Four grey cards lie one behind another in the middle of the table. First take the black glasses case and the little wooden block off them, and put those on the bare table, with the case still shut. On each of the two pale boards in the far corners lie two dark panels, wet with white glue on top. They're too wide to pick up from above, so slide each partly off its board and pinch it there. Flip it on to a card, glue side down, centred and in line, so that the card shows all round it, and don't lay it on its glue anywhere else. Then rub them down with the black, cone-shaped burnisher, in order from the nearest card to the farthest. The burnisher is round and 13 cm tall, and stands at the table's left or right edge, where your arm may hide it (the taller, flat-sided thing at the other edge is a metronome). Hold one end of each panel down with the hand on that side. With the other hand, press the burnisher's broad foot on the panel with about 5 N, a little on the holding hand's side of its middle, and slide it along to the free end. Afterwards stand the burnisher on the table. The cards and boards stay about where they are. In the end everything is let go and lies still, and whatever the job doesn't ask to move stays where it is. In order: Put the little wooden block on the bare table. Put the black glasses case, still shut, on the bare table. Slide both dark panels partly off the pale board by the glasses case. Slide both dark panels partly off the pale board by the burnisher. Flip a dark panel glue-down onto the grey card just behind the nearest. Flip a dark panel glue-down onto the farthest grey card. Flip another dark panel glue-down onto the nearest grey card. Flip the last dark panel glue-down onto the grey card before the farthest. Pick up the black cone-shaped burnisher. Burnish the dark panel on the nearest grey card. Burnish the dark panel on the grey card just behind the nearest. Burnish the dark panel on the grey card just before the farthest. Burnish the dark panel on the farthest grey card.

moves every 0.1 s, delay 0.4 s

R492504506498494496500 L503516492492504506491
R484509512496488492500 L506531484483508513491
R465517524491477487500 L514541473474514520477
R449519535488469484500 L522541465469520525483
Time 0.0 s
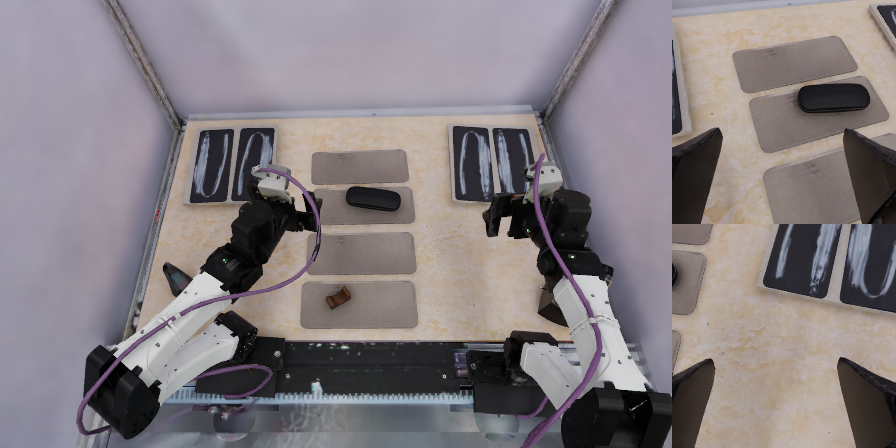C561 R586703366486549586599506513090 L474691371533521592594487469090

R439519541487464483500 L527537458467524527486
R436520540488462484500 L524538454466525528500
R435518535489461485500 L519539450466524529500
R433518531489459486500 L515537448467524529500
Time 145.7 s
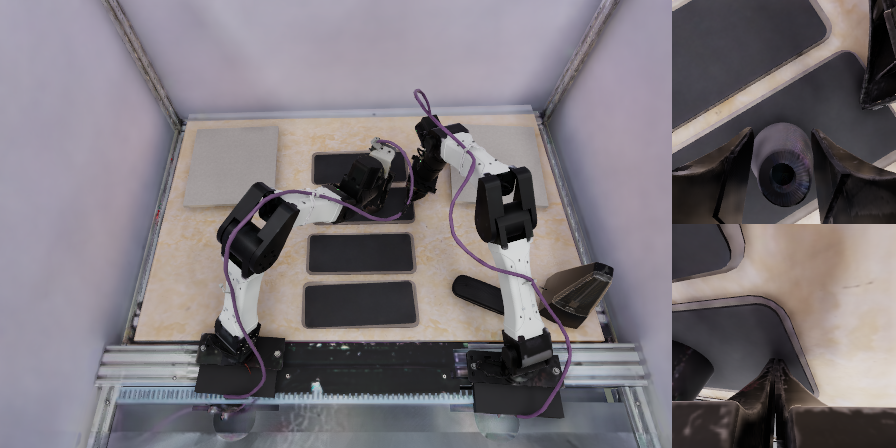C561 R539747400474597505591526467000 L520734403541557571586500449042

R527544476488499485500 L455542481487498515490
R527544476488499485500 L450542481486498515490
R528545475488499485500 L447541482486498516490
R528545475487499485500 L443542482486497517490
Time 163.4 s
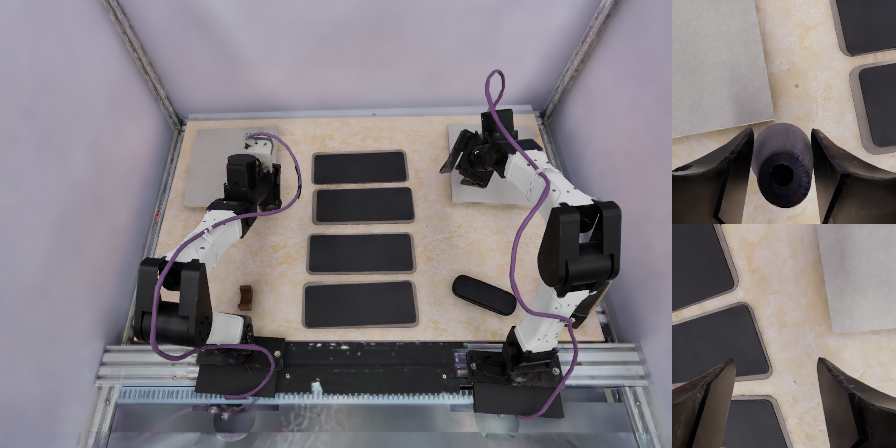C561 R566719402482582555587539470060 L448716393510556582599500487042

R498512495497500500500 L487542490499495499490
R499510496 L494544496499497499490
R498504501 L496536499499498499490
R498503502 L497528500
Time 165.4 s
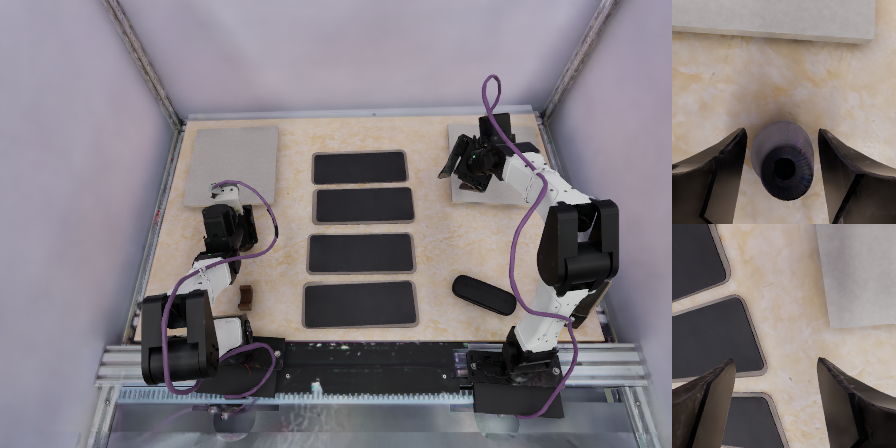C561 R565722401481583552587538470060 L429735377492556582599499511052

L503490477491501499505
L503475476493501499500
L503458479496501500500
L502450481497500500500
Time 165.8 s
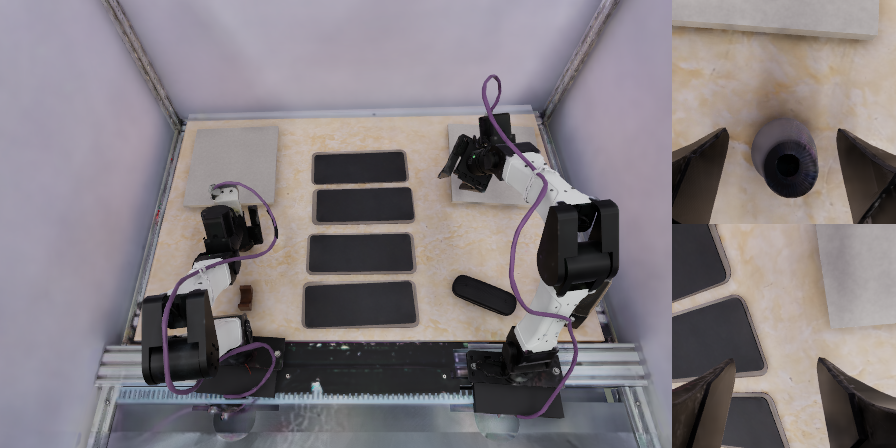C561 R565722401481583552587539470060 L429736376492558581599499511082

L502445483497501500500
L503443484497501500500
L502450489498501500500
L502458492500501501500
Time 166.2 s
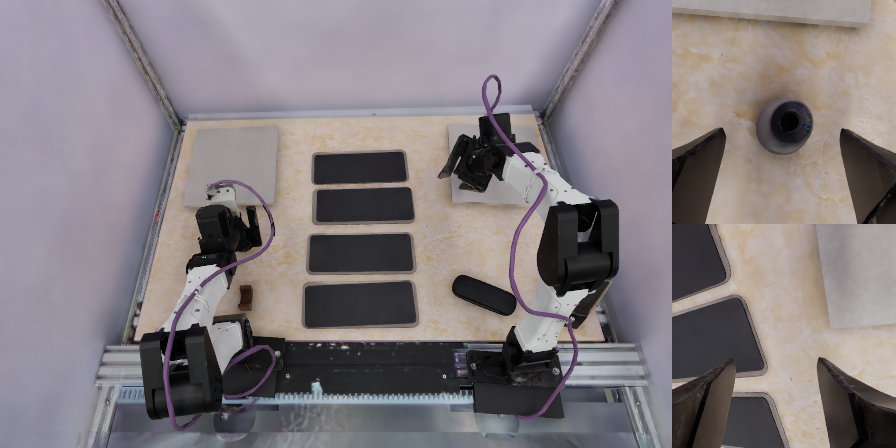C561 R565722401481583552587539470060 L429724371491558581599499511084

L502478492
L502490492
L502495493
L502494495
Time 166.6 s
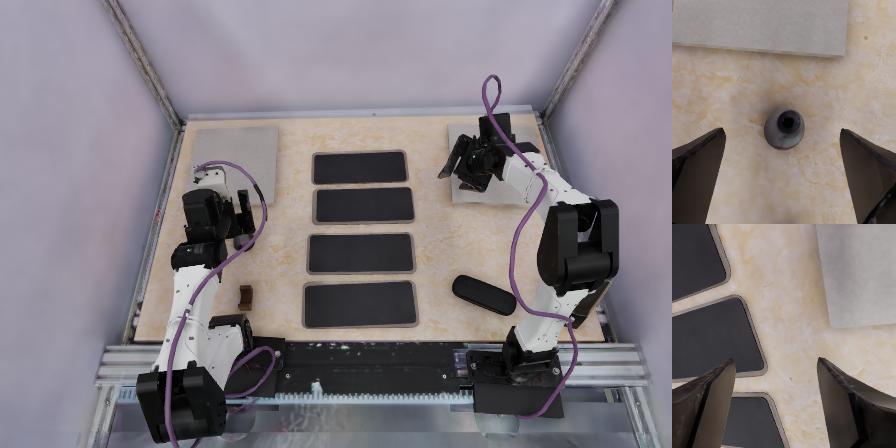C561 R565722401481583552587539470060 L430706370491554583599499511084

L502492497
L501491497
L501491498
L500493499
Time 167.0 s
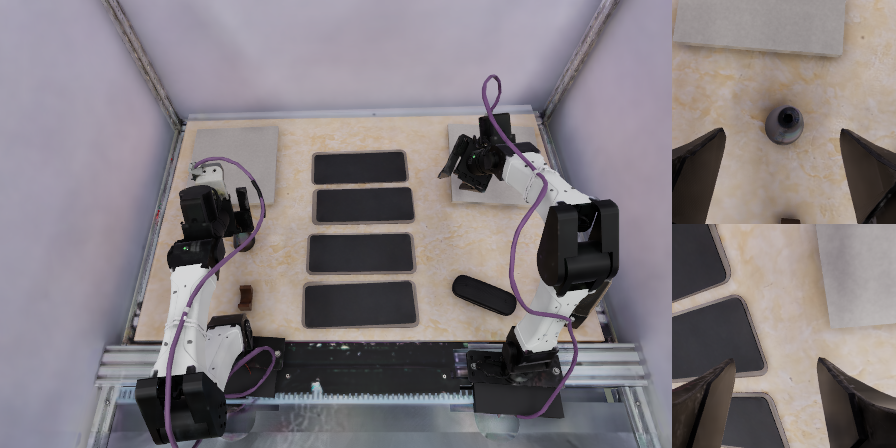C561 R565722401481583552587539470060 L430706369491557582599499511084

L501498499
hold
hold
hold
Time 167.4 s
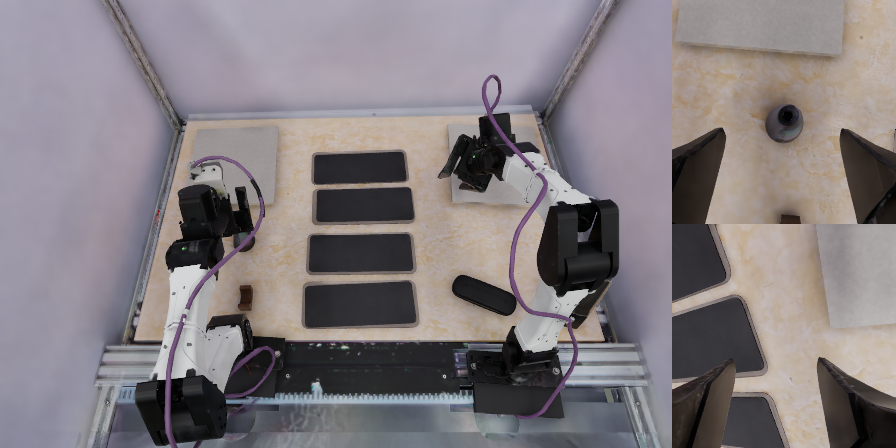C561 R565722401481583552587539470060 L430704369491556582599499511084

hold
hold
hold
hold
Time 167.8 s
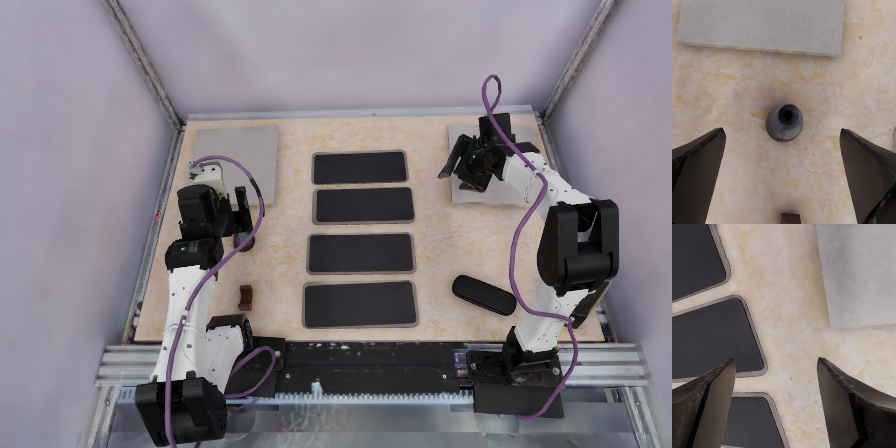C561 R565722401481583552587539470060 L430704368491556582599499511084

hold
hold
hold
hold
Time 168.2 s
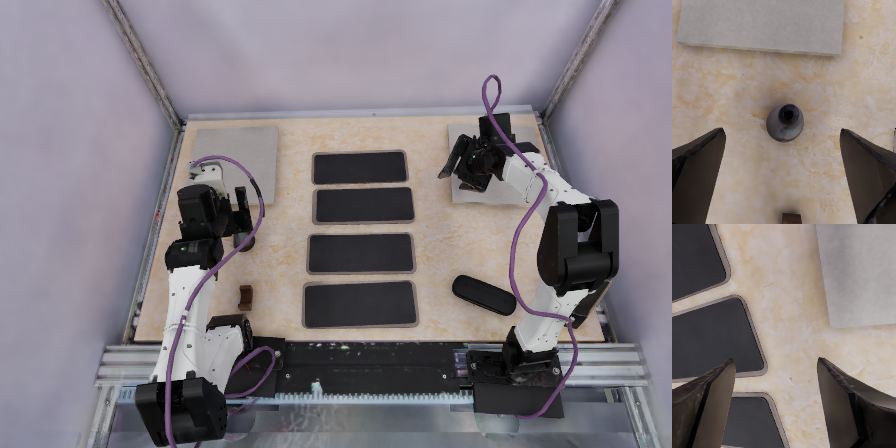C561 R565722401481583552587539470060 L430704368491556582599500511084

hold
hold
hold
hold
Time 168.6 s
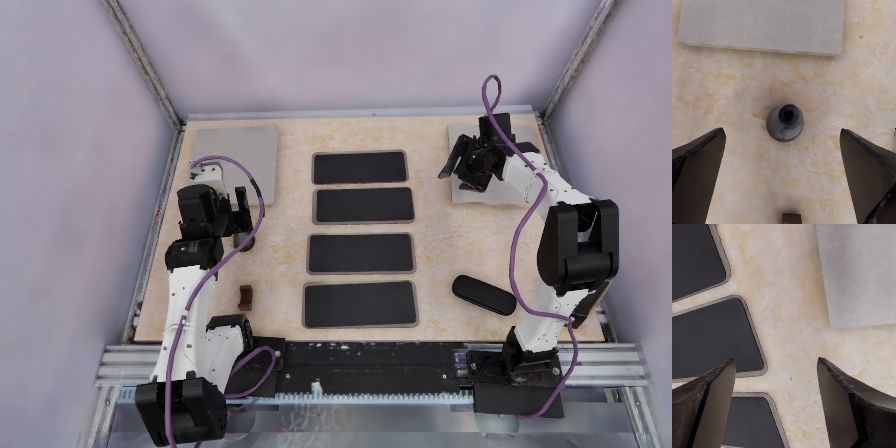C561 R565722401481583552587539470060 L430704368491556582599500511084

done
